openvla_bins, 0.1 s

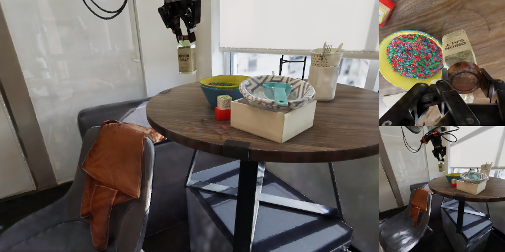R -10 -251 649, 24 81 53, -74 -20 64, 44. Camera 209, -5 -93 -37

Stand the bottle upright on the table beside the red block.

130 129 123 128 129 128 13
